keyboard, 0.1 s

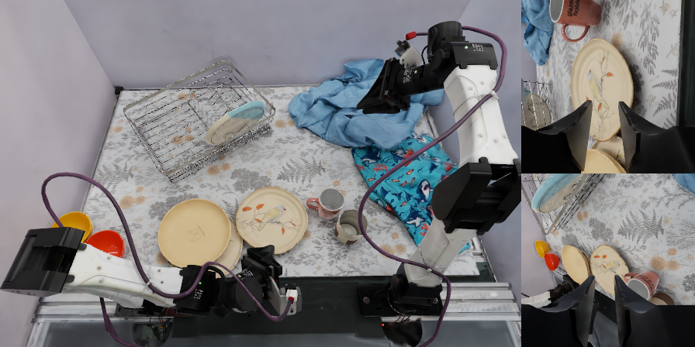R 239 567 530, -61 68 41, 74 67 -1, 21. L 10 748 218, 71 46 54, 2 75 -66, 30. Camera 849, -2 86 52, 100 2 0

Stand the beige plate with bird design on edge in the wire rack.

L> d2 f5 s5 i1 e1 j1
